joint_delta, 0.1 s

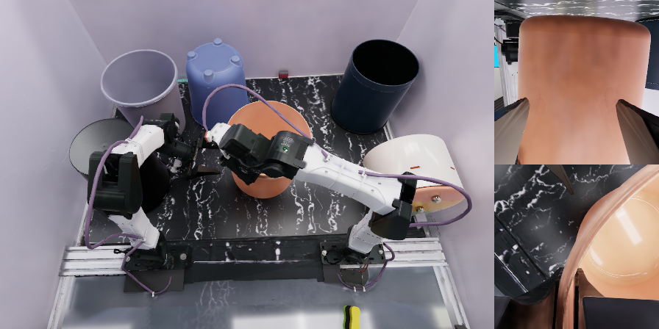R joints 67 93 99 -62 10 8, 177 38 253, 39 44 -81, 81 -58 7, 7. L joints -7 100 65 -57 55 -90, 275 115 147, -11 -81 -57, 99 -13 -1, 87. Camera -160 20 937, 47 0 -88, -2 -100 -1

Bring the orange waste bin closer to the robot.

R504510437555512528493 L500500500500500500499
